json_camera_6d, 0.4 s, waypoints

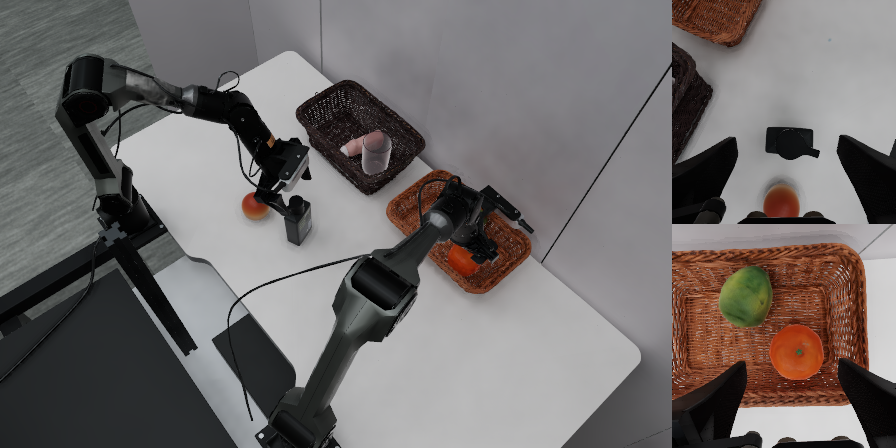R 269 36 1152, 25 34 91, 64 65 -42, 87. L -86 -65 1167, 41 63 66, -41 77 -48, 96. Camera 1119, 0 -53 -85
{"right": {"position": [0.269, 0.036, 1.152], "rotation": [0.729, -0.683, 0.048, 0.636, 0.649, -0.418], "gripper": 0.087}, "left": {"position": [-0.086, -0.065, 1.167], "rotation": [0.813, 0.073, -0.577, -0.412, 0.773, -0.483], "gripper": 0.096}}

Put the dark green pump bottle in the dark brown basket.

{"right": {"position": [0.269, 0.036, 1.152], "rotation": [0.729, -0.683, 0.048, 0.635, 0.649, -0.418], "gripper": 0.088}, "left": {"position": [-0.083, -0.025, 1.224], "rotation": [0.787, 0.123, -0.604, -0.477, 0.742, -0.471], "gripper": 0.096}}
